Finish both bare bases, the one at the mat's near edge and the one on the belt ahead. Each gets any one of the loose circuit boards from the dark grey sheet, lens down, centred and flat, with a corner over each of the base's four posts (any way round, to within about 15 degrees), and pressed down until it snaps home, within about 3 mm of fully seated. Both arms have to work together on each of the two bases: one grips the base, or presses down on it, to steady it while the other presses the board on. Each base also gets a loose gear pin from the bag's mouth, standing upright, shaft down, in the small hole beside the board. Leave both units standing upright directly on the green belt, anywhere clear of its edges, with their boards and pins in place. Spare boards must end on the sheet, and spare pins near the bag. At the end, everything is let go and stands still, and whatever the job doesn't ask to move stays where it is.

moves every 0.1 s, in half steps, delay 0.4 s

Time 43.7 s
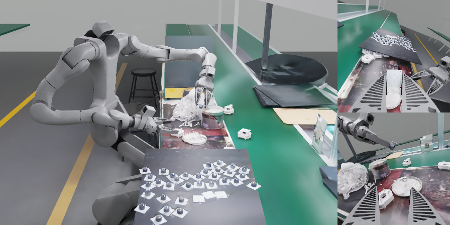C520 R504690705584531545539524411083e349652668 L542663716482555418405470500040e486605831

R490516514489500500500 L504504524512508485490
R494510506 L502504512506504494490
R496506501 L502504506
R497504499
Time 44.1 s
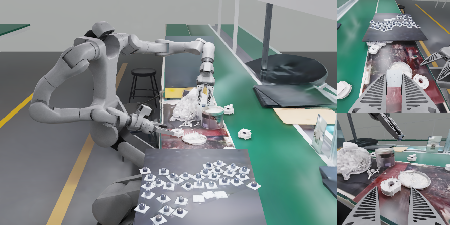C520 R500697713583538541543503410083e345649668 L546665727489574433401495511040e485597833

hold
L501504502
L501504502
hold
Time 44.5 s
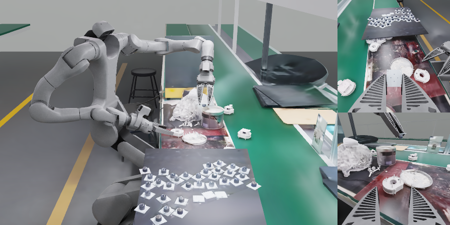C520 R499699715583539539542500409083e344649668 L546665729491576436401500514040e485595834

hold
hold
R507504508
R514506516
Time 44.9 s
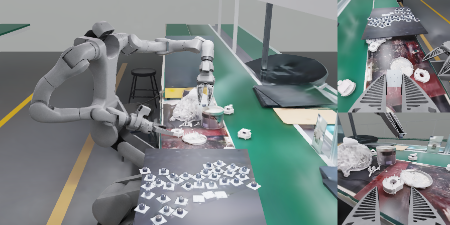C520 R499699714583539539542500409083e345649669 L546666729491577437401500514040e485595833

R529512517
R542516517
R548518515
R549516512
R537510508
R527506505
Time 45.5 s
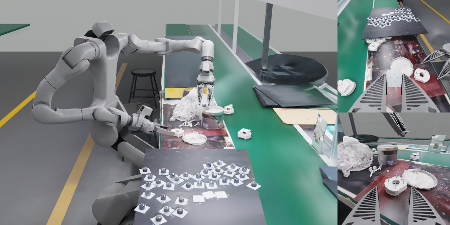C520 R500700718583539540543500410083e347651670 L546666729491577437401499514040e485595833

R516502503502500499465
R508500499502500499465
R504498501500500500478
R502498499500500500478
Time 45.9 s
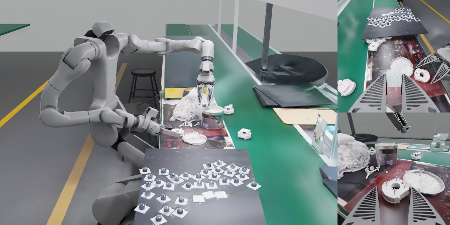C520 R508704721583539539543500410083e354656673 L546666729491577437401499514040e485595833

R502498499500500500478
R503486501500498500490 L502500495
R501472502500496500490 L505500490
R504440501502490499490 L511498477504500499490e521500486
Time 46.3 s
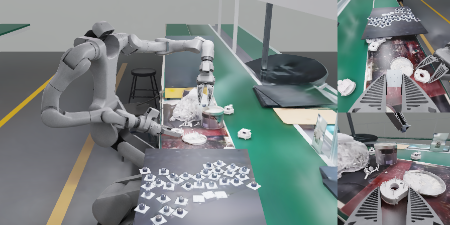C520 R510704721583539539542500409071e355657673 L546666729491577437401499514040e485595833

R509416497500488500490 L516498467508500497490e532500476
R553424483499484498490 L528484454507498495490
R594444473499480498490 L527482446507500495490
R626464460499482496490 L526488442508500497490
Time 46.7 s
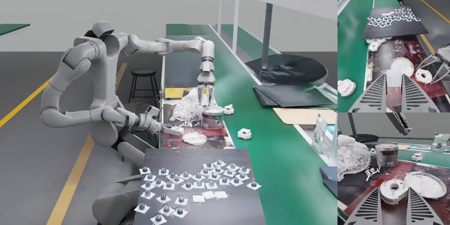C520 R509701722582539541545501411071e357658672 L546667728490577438401499514040e487596832

R634472459499482496490e664532465 L526490442508500497490e550482448
R635476456499484496490 L525496444508500497490e546474450
R636472458499484496490 L533488450507500495490
R621472463499486496490 L528496458505500496490
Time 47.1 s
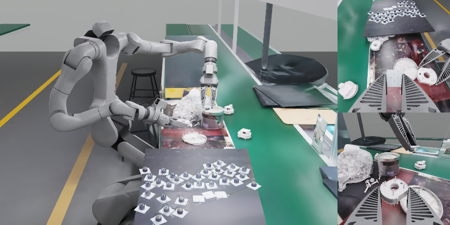C520 R517690720577540550554502416071e369663666 L550668722492581442401499513040e493597826

R606472469499488496490 L517502464504500499490
R569480484499490498490 L509504478e515474478
R545484488499494498490 L505502485e511468488
R521490499 L513486493
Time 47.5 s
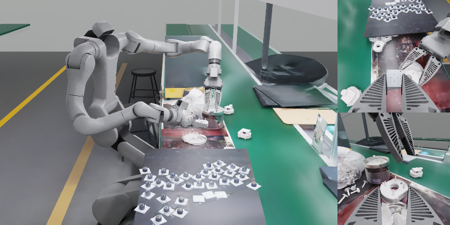C520 R544687712569540560565502424071e402667659 L556669712493586449401499512040e503594816

R508492504 L508488497
R500494506 L499496498
R500496506
R500496506
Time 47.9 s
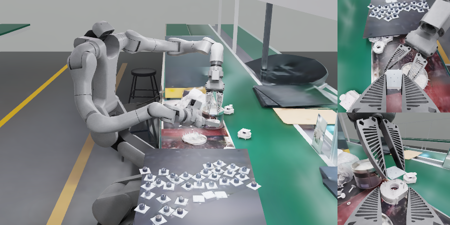C520 R556685708566540563569501427071e417663655 L557671708492587451401498512040e506592811

R498498505
hold
hold
hold
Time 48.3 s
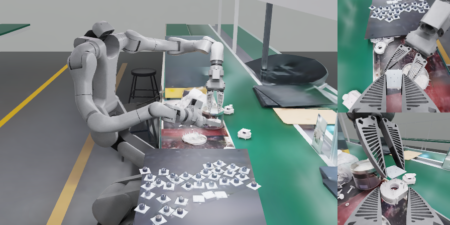C520 R558684708566540563569500428071e418663654 L558670708493586450401499512040e506591811

hold
L502506499503502501490
L504514501501502504490
L506520500
L504526501e503490497
L501522502e501484497
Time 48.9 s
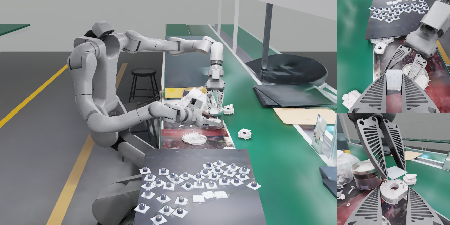C520 R558684708566539564569500428071e418663654 L557670708493586450401499512040e506591811

L509504501
R504498499 L507508502
L503514501
L499514503
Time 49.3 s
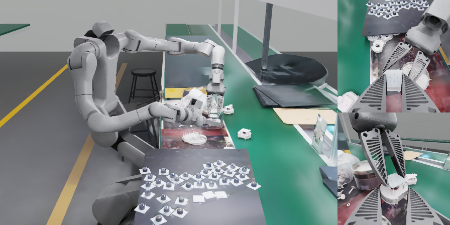C520 R557684708566540564570501428071e418663654 L557675708491586451401497513040e507591810

L501512502
L501514502e501488497
L501514502e501484497
L503504501
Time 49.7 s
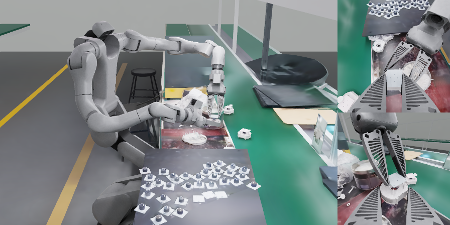C520 R557685708566540564569501428071e418663654 L558676708491586450401498513040e507590810

R501494502 L503502501
R501496502
R501496502
hold
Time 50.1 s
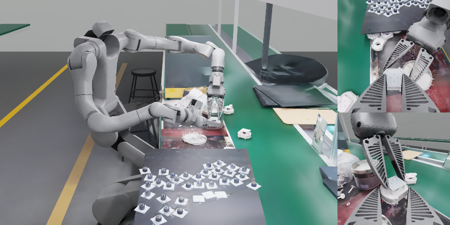C520 R557685708566540564569501428071e418663654 L558679708491586450401498513040e507588809

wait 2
L500502500500500500520
L500502500500500500520
L501502502502500499514
R499504498 L503504501
R499504498 L503504501
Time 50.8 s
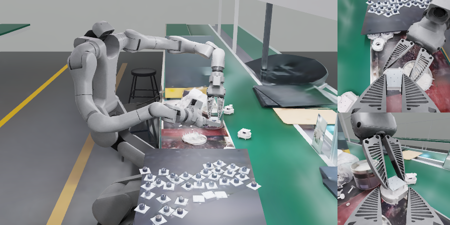C520 R557685708566540564569501428071e418663654 L558679708491586450401498513042e507588809

R499504498 L501504502
R499504498 L501502502
R499504498 L502492506
L503480508
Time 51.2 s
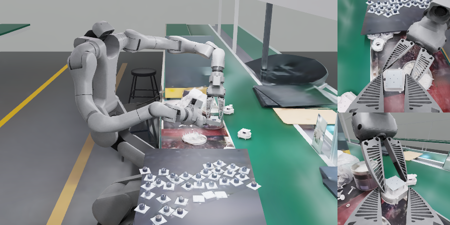C520 R558684708566539564569500428071e418663655 L558679708491586450401498513056e507588809

L503458514500498500500
L502442518
L477458549505474502500
L451484577512452504500
R497494499499502498490 L433518604519442506500
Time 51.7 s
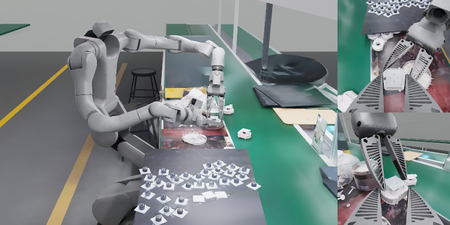C520 R558684709566539564570500428071e418663655 L558677709491587451401497513056e507587811

R498486501499506498490 L428534608520440508500
R494472500499514496490 L424558608521440512480
R492460501499522496490 L426566607523436511480
R489454504498524494490 L426572615524426508491e452476543
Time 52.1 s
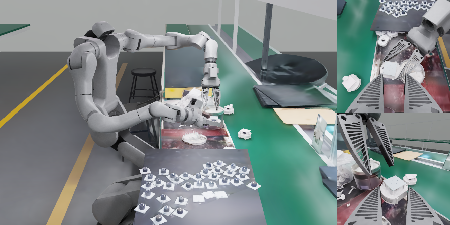C520 R557684709566539564570500428071e418663655 L553669718502588453401497490056e501584819

R487452505498524494490 L417584631529414509500e447480547
R487458505499522496490 L417584636529410511500e444486545
R486462509501518497490 L416584645530406513500e445492543
R490474508501512497490 L423574636528418513500e453494536
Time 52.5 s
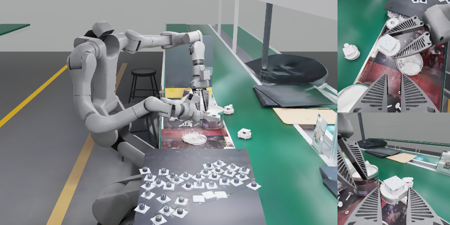C520 R557677709574538556562497421071e414665659 L544677731510592462408494461034e494584827

R493484505499508498490 L432562620526434512500e463498528
R496496501 L455534577518462508500e478498516
L485510522505488502500
R497502499
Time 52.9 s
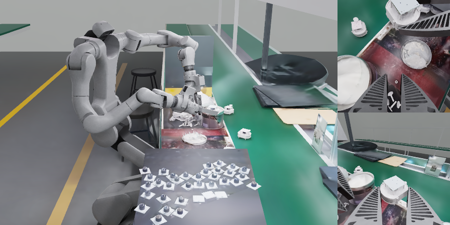C520 R555668709582535545550495414071e409667666 L536687741518595474425496434035e489583831

R497502499 L499498496
hold
L497498497
hold
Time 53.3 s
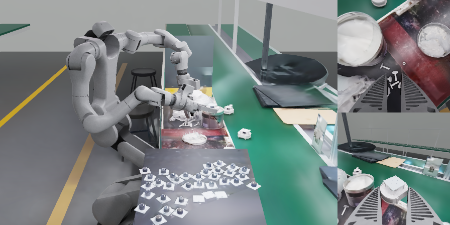C520 R555667710583535543548494412071e408667668 L529693754518597487442500418035e485582834

hold
hold
hold
L503518497498500501490
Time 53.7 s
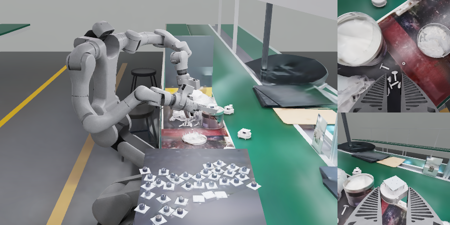C520 R555667710583535543548494412071e408667668 L529693754518597487442500418035e485582834

L507536495498500501490
L509548497501500502495
L508548493
L504530494
L501512497
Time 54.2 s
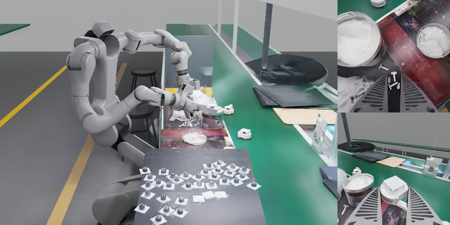C520 R555667710583535543548494412071e408667668 L529695753518597486442499418027e485583834

L503504501
L503502501
hold
hold
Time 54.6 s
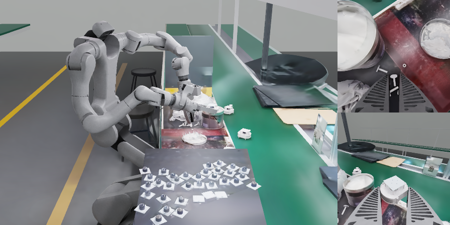C520 R555667710583535543548494412071e408667668 L530701752517598487442499418024e488586832

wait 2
L504510499
L508520497
L503516497
L499506498
L500510500
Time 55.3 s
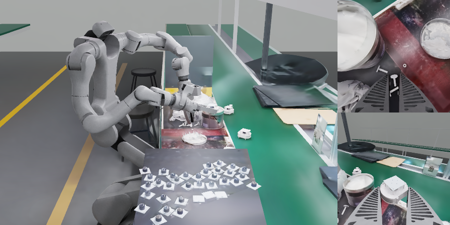C520 R555667710583535543548494412071e408667668 L531702752518598487442499418024e488586832

L502516499
L499512498
L499504498
L500502500500500500487
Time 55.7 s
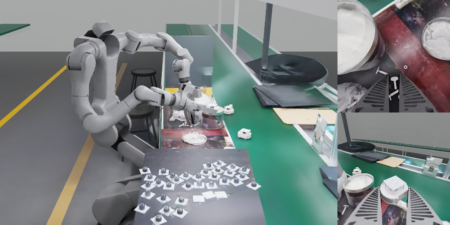C520 R555667710583535543548494412071e408667668 L531704752518597487442499418024e489587832

L500500500500500500487
L500500500500500500494
L500500500500500500495
L500500500500500500495
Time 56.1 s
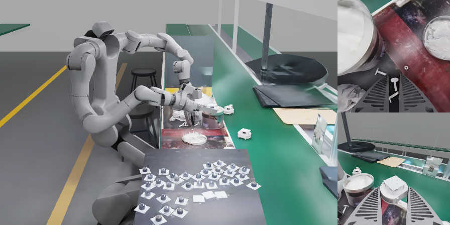C520 R555667710583535543548494412071e408667668 L532706752518598487442499418021e489588831

L500476500500500500505
L500450500
L502458499
L504482499
L499494498
L497496499
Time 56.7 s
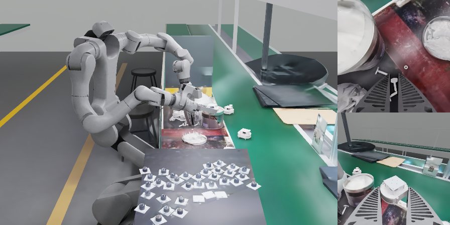C520 R555667710583535543548494412071e408667668 L531704752517598487443499418018e489588831

L497496499
L497496499
hold
hold
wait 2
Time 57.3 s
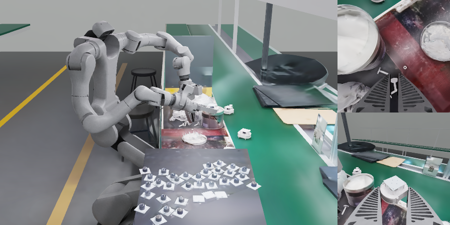C520 R555667710583535543548494412071e408667668 L532700752518598487442499418018e488586832

L503484497494506496500
L504468494488510489500
L514436485485520486500
L501460496481514488500
L485466501471520483500e370634563
L485452488456530477500e343716565
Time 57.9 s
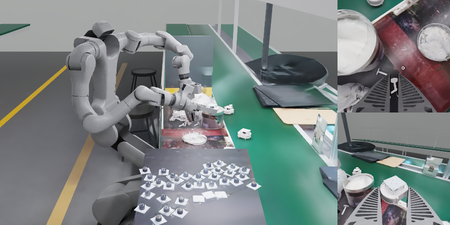C520 R555667710583535543548494412071e408667668 L532697750520597483440498420018e487585833

L496414478440538468500e307732571
L516388492427538462500e273690585
L533372520420536460500e261652585
L546364547421536458500e271618577
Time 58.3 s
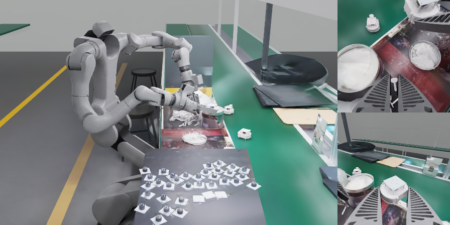C520 R555667710583535543548494412071e408667668 L538685742527592471429499429018e480588837

L556352555421540452500e305590561
L556358550425548444500e360574537
R496516501 L562344525425556431500e427566509
R488538502499500509490 L574358488426558422500e508576469
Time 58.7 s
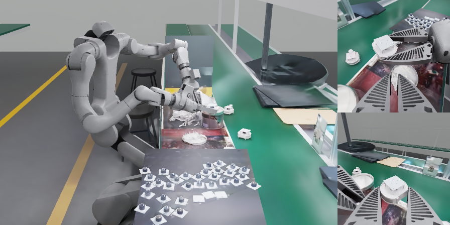C520 R555667710583535543548494412071e408667668 L540671720529573439414491449018e472605840

R484552503500498513490 L500500500500500500500
R480564503499498515490 L500500500500500500500
R486544503500498511490 L499506503
R491530503500498506490 L496500508
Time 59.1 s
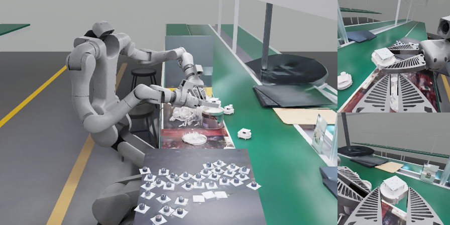C520 R557659709586529542546491412070e409667668 L543663718524551417409483463018e459615844

R496512506 L496498506
R498508505 L494504502
R498504505 L498504501
hold
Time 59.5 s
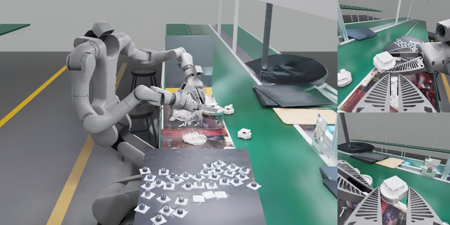C520 R555665709584534542546494412070e408667668 L542664719524552418409483462018e459615844

hold
hold
hold
hold
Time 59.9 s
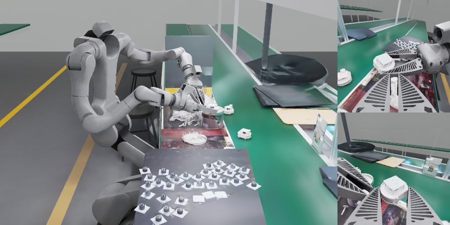C520 R555667709584535543547494412070e408667668 L542663719524552418409482462018e458615844

hold
L499490503497502497500
L498480507494504494500
L495464510487508488500
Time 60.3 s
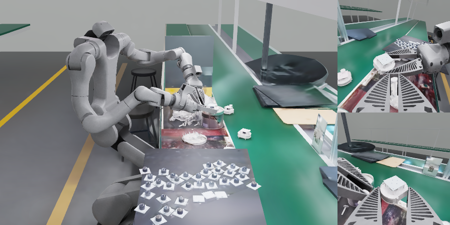C520 R555667710583535543547494412070e407667668 L542664720524552418409483462018e457615845

L495452515483512483500
L503446509481514481500
L515442501478514480500
L529448487477514478500
L539454478477514476500
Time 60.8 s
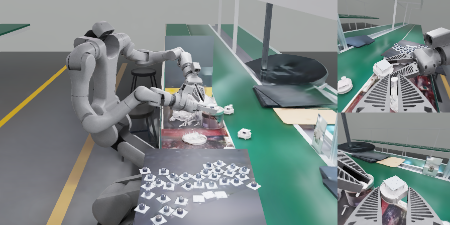C520 R554667710583535543547494412070e407667668 L541657721524544414406488468018e454616845

L551464469477514476500
L559470464476514475500
L563474463479512476500
L559474468480508480500
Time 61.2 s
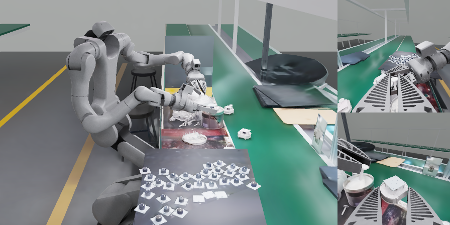C520 R554667710583535543547494412070e407667668 L543647719518528406402498480018e454620844

L548478474484506485500
L530486483490504491500
L521496488493502492500
L518510490494502494500
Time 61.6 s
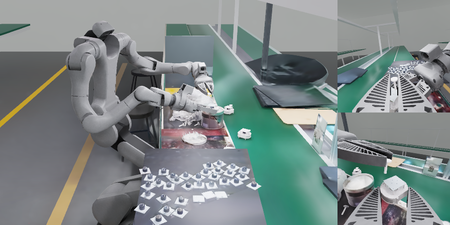C520 R554667710583535543547494412070e407667668 L552644712511512401401510490018e466628836

L516514490494502496500e526500482
L514508493e525494487
L516502498497502497500
L511504496
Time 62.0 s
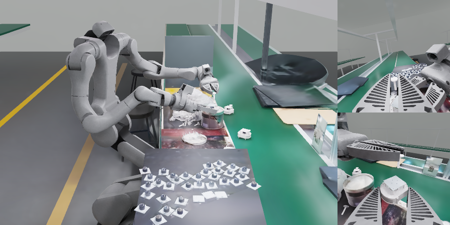C520 R554667710583535543547494412070e407667668 L557643708508504400402517492018e472632829

L508508497
L504510499
L502514499e508488504
L502512499e510484505
